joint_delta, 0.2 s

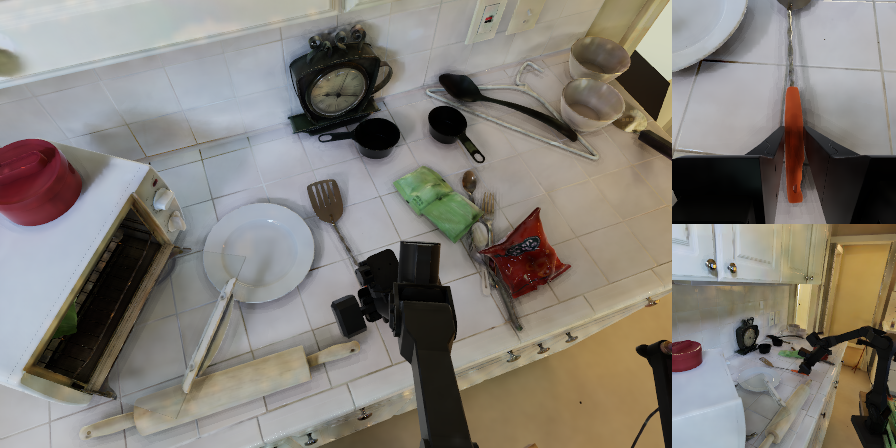R joints -50 95 63 -27 -18 -24, 299 -273 26, 55 -18 -82, -35 -94 -4, 13. Camera 151 -20 773, 34 -36 -87, -72 -69 0

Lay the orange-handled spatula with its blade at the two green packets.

R487438514426494489487
